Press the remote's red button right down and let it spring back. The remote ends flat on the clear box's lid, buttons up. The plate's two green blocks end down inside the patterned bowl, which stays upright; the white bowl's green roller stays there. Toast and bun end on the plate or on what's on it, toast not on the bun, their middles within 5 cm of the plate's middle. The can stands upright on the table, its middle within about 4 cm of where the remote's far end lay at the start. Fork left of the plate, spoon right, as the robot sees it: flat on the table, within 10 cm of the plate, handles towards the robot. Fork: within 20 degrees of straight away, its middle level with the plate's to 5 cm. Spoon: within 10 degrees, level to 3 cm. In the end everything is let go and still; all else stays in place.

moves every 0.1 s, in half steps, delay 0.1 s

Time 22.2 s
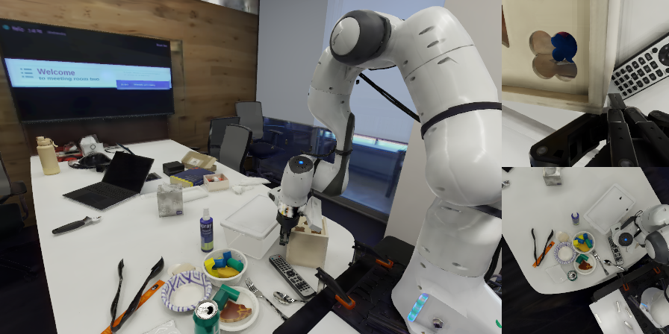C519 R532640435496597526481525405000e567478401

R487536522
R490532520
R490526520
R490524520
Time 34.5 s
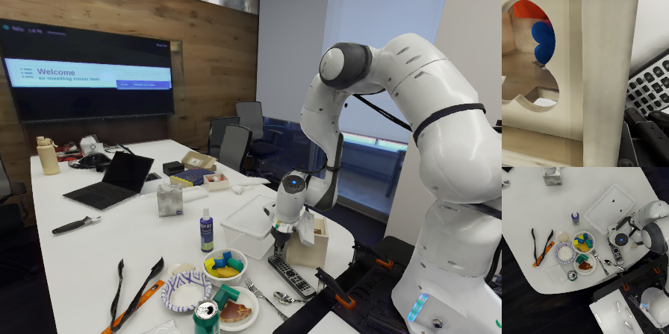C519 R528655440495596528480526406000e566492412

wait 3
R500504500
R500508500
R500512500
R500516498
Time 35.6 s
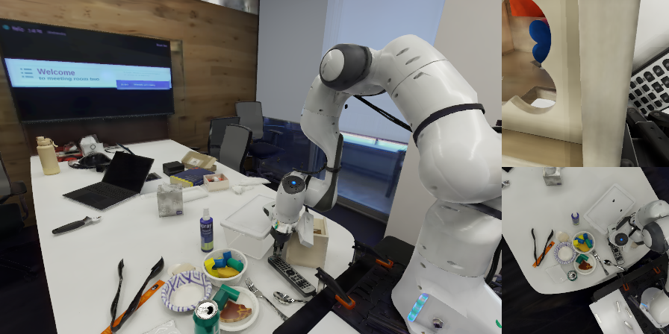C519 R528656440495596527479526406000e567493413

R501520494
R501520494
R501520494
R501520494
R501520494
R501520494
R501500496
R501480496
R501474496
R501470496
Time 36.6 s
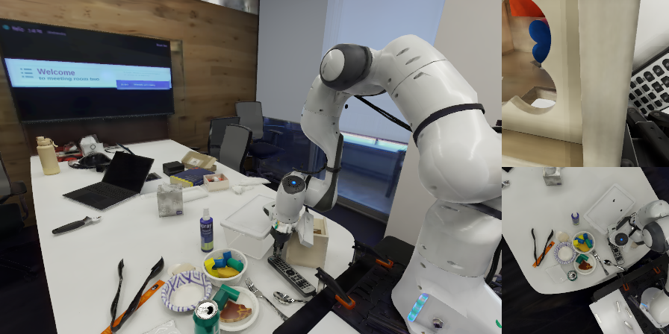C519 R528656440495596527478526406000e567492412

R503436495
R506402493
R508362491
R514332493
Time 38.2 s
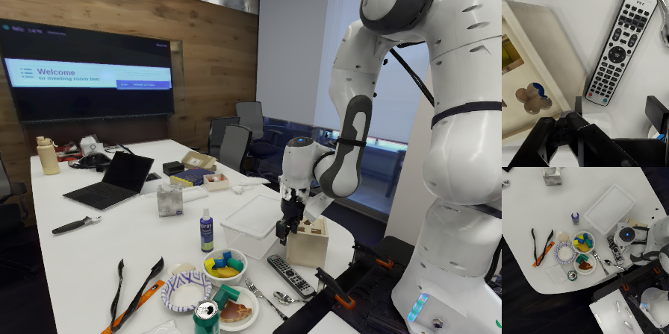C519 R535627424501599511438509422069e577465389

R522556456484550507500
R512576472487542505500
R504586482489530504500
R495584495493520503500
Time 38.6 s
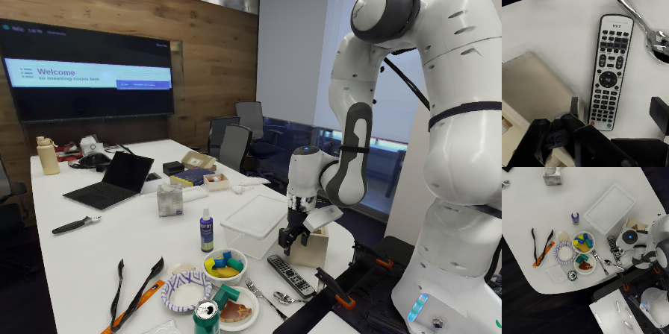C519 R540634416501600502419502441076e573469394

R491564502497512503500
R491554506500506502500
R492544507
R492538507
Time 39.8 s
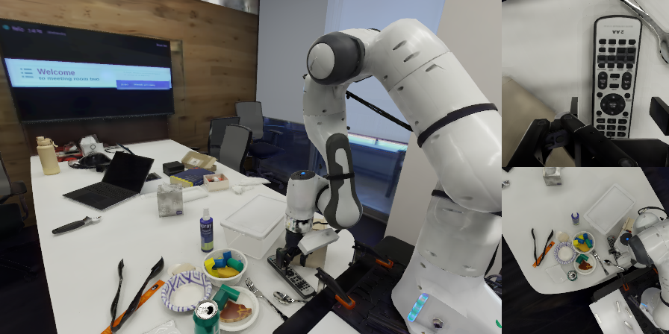C519 R540653415501600499415500447076e554486399

R495502505
R496498507
R496496507
R497496505
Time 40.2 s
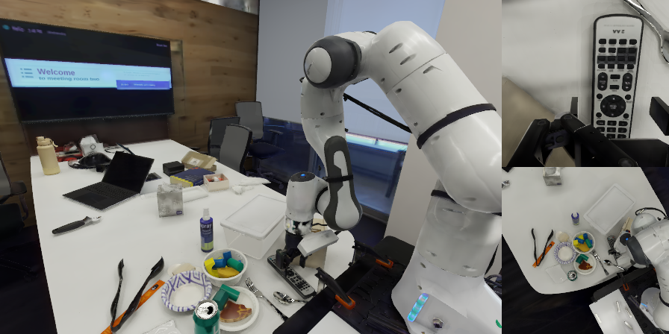C519 R540653415501600499415500447076e553487398

R498498502
hold
hold
hold
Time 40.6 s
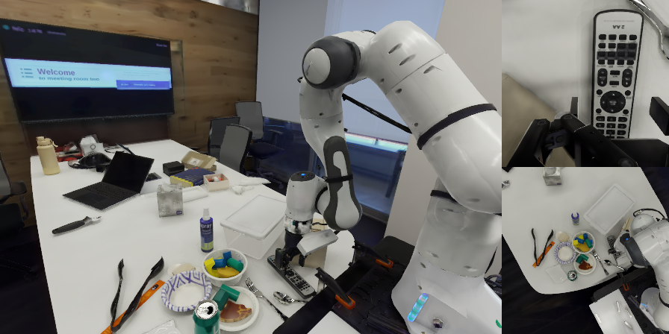C519 R539653416500600500415500447076e552487397

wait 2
R498510500
R498520502
R496528501
R493530503
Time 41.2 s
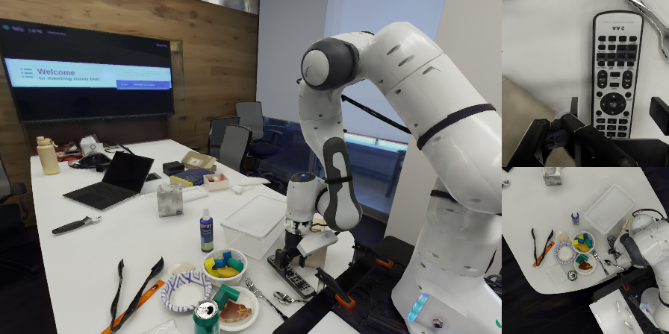C519 R539654416500600500415500448076e551488398

R493530503
R493522503
R497520503
R500518502
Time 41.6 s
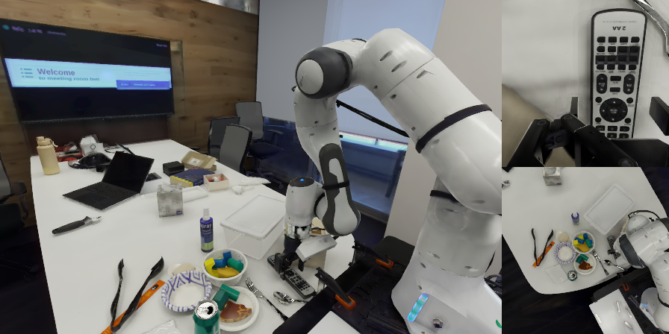C519 R539658416500600500415500448076e548492398

R500520500
R500516500
R498512502
R498508502
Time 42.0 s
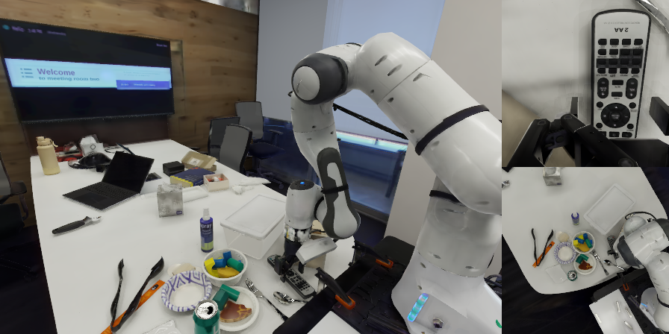C519 R539660415500600500415500448076e546495397

R497504503
R497502503
hold
R500502502500496500460
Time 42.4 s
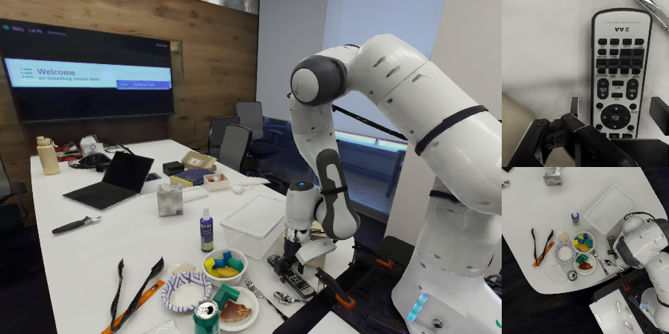C519 R539660415500600500415500448076e545495397

R500502500500496500460
R500502500500496500460
R500500500500498500460
R500500500500498500460
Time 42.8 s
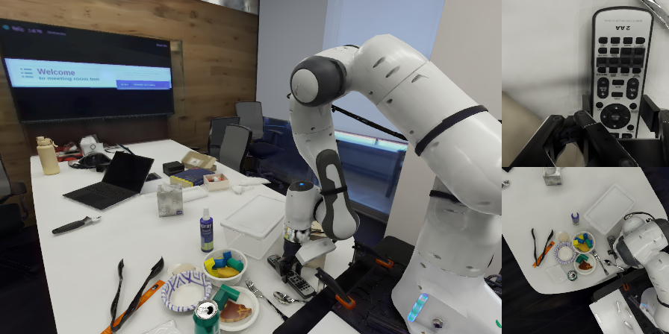C519 R539661416500600500415500447053e545496397

R500498500500500500460
R502498500500500500460
R502498500500500500460
R506492489
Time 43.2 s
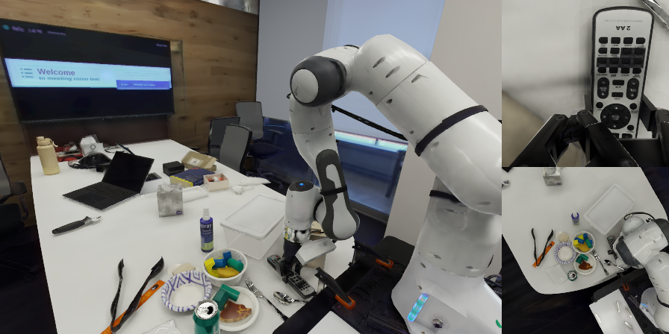C519 R539661416500600500416500446051e545496397

R509484475
R513470466
R515456460
R513416468
R509378479
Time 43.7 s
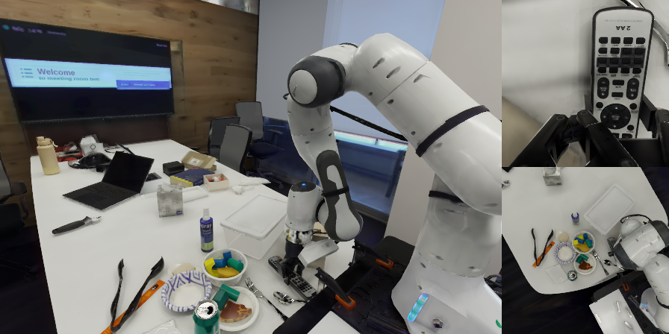C519 R540660413500600500416500446051e543495395

R508340490
R510316492
R517346497
R528340504502502498490
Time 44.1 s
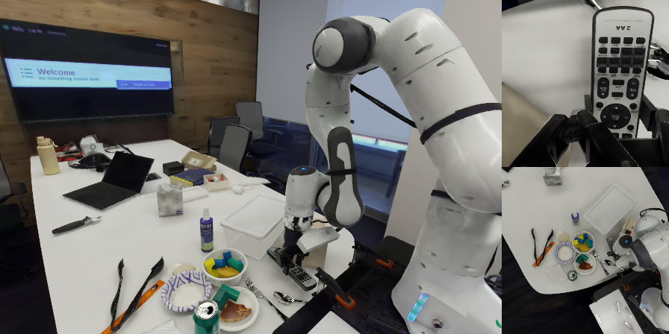C519 R537644410499600498415498447051e559478394

R535342499503506497490
R522342505501520494490
R518338522504534493490e599392325
R516376548504538491490e561426370
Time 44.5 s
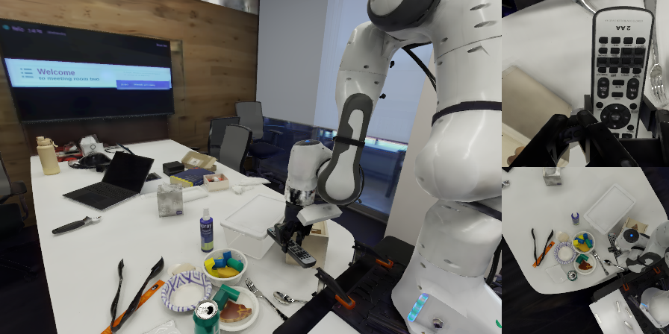C519 R535628412496600497413495451051e580464390

R512418566504540489490e531460423
R505454575504536489490
R491486582502538492490
R477502587499540494490
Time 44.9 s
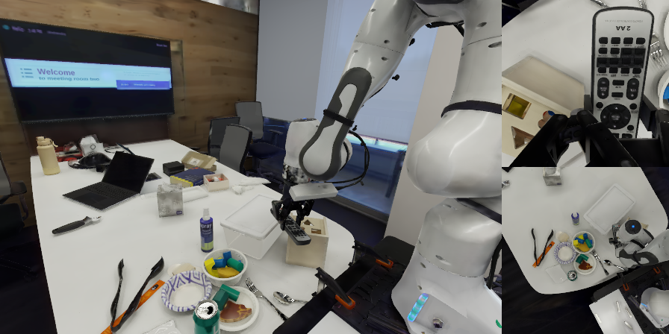C519 R534613422497600500405498470051e587456378

R470514592497538495490
R465520595497538493490
R461522596497538493490
R461522596497538493490
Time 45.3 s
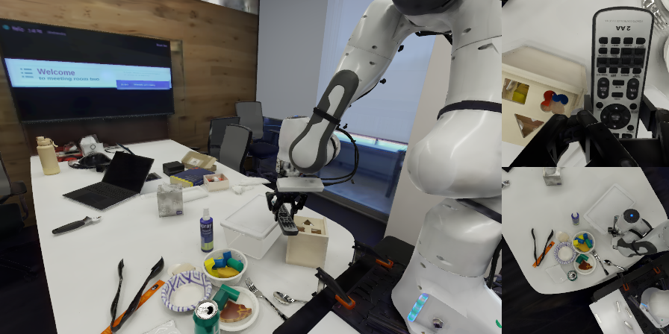C519 R531613432497600500401497486051e586459384

R461520598499538494490
R463520598499538494490
R463518598499538494490
R463518598499538494490
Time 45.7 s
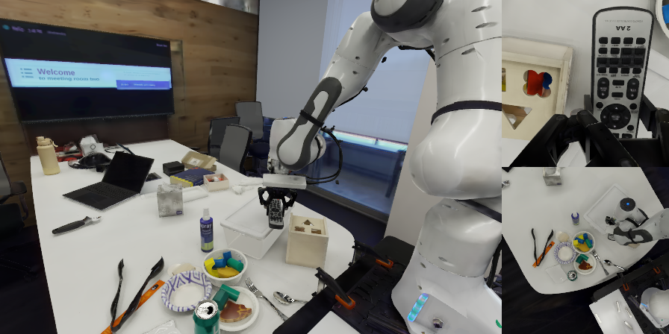C519 R524617447497600500400497506051e583466394

R462516600499538494490
R463514598499538494490
R463518594499538494490
R466520585499536494490
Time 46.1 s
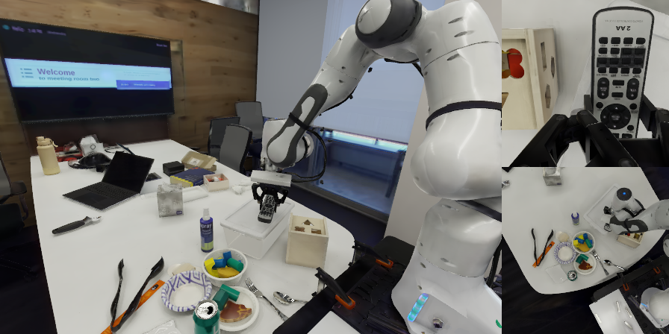C519 R519619459497600500402497521051e580472401

R468520571497534493490
R476516556497528495490
R484518537497520495490
R493518525499514496490
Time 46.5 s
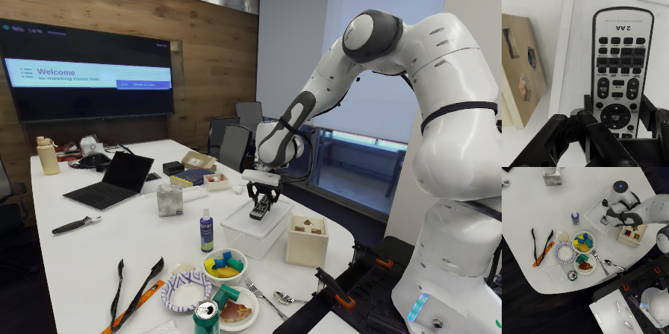C519 R514624469498600500407498536051e576479407

R499518514499510496490
R502516511499508496490
R501512513499506496490
R501504513501506496490e486508499
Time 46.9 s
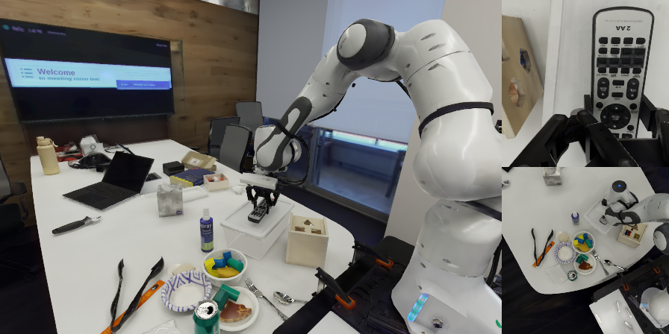C519 R514628470498600499408499538051e574483409

R499504514501506496490e486506499
R499504512503506497490
R496502511
R497500512
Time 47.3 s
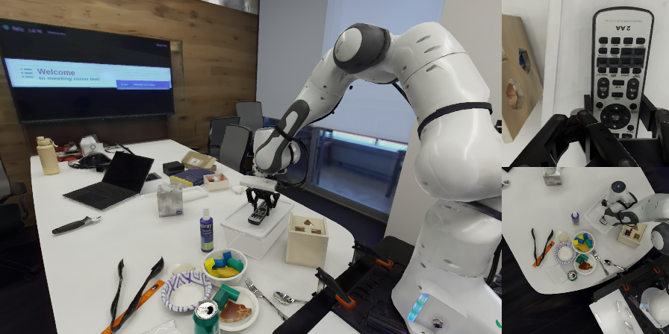C519 R514630471500600499408500539051e573484410

R498498510
R498498510
R498498510
R498498510
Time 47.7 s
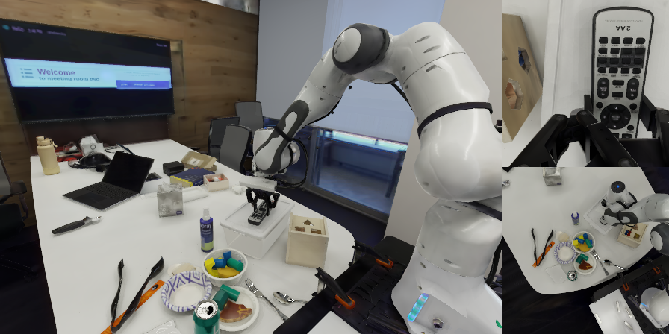C519 R514630471500600500408500539051e572484409

R498498508
R499498506
R499498504
hold
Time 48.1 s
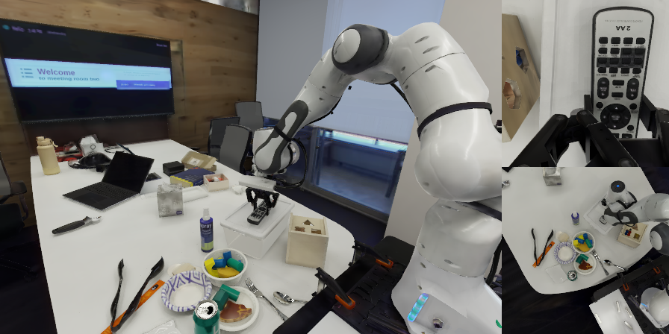C519 R514630472500600500409500541051e572485409

hold
hold
hold
R502498498498498500519
R502498498498498500519
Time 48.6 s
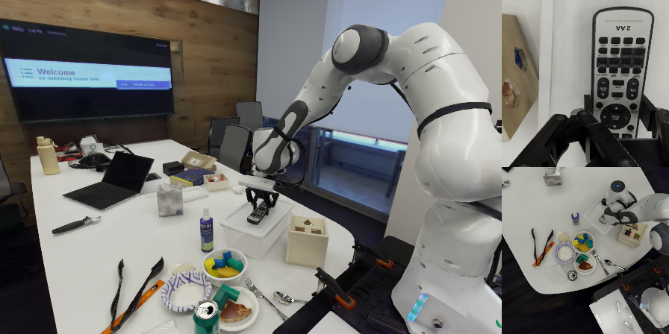C519 R514630472500600500409500541051e572485409

R502498498498498500519
R502498498498498500514
R502500498498498500505
hold
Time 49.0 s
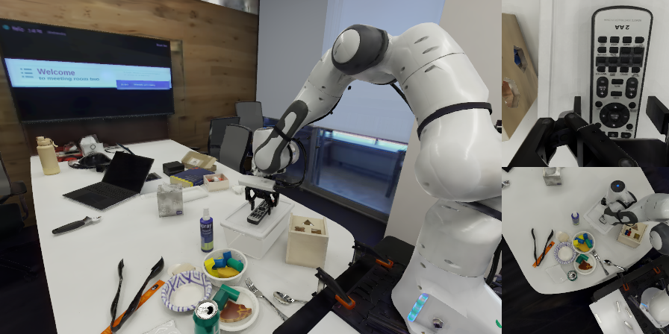C519 R513630472500600500409500541070e572485409

R503500497
hold
R497466485
R491432474
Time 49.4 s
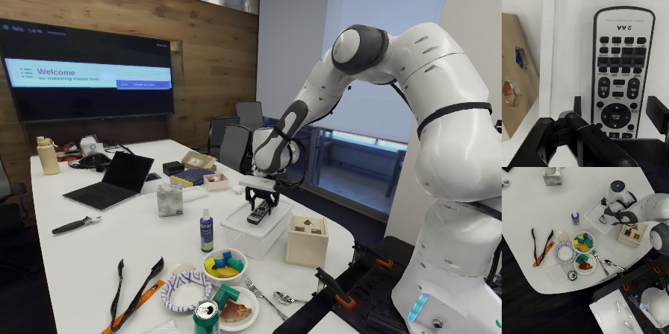C519 R514630472500600500409500541070e572484409

R483430445500486500500
R480436420500474500500
R487456407500468500500
R491476398500464498505
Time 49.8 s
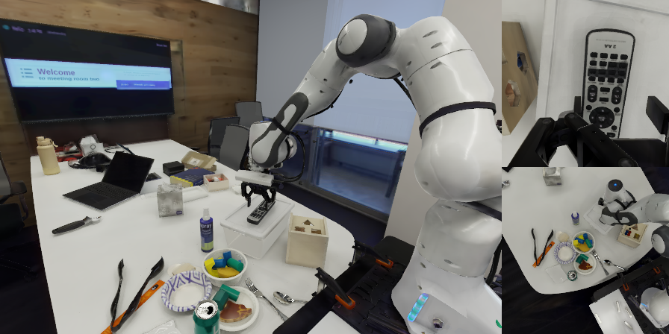C519 R509623467499600499406500534070e572480406

R494488396502462498505
R491492406504464499500
R488492405506462501500
R486492405506460501500
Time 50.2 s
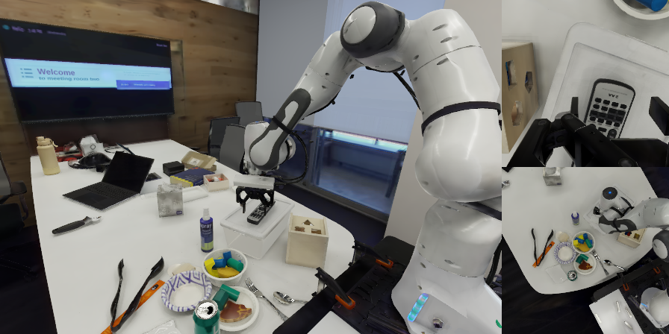C519 R506623453501600497402501517075e572477402

R486490411506462501500
R485490409508460502505
R483490408507458504505
R486490413507462504500
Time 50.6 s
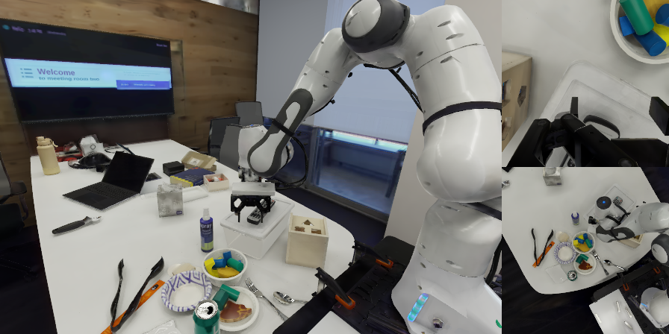C519 R502623442501600497400501501076e570475400

R486490411505462503507
R485490409505460503507
R485490415505462503506
R482490410505460503500
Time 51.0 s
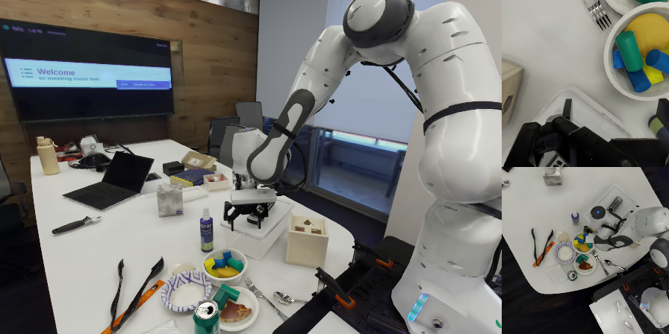C519 R498624428502600497402501480087e568473397

R483492408505458505500
R483492415505462505500
R484492413505462505500e484478458
R482492410505460505500e483478455
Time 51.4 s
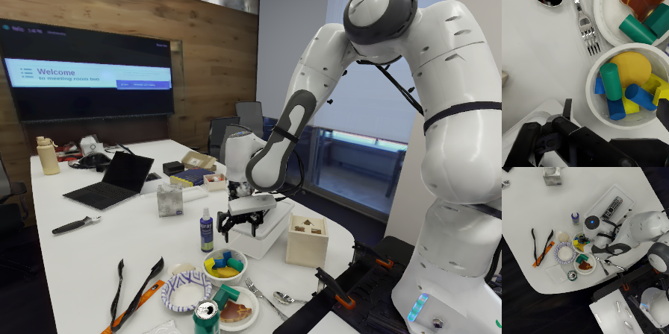C519 R494625415502600497408501462087e566473394

R483490415507462506500
R483490415507460506500
R483490415507458506500
R488492422505462505500
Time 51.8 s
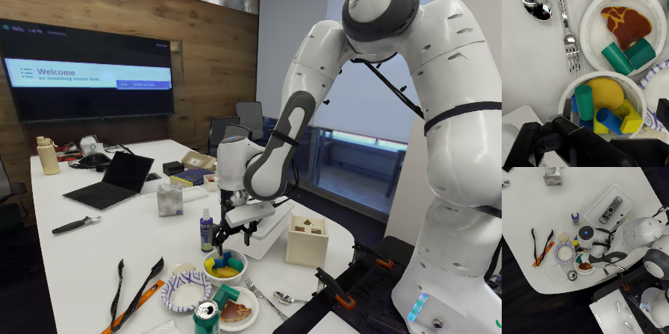C519 R490625404502600497415500447087e562472390

R485492417505462505500
R482492412503460505500
R481494416503462505500
R480496410503460505500
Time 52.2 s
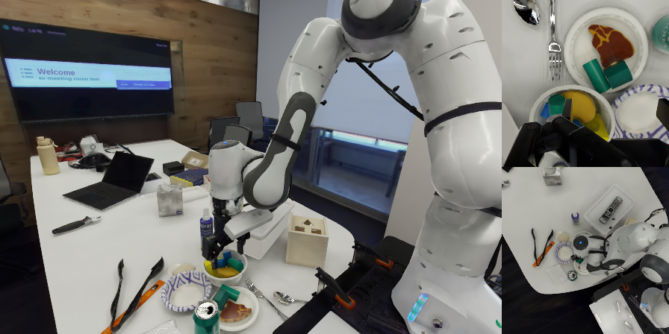C519 R487626392502600498427501432087e559472387

R481498408503458505500
R484500413501462504500
R482504412501462504500
R485506419502464502500
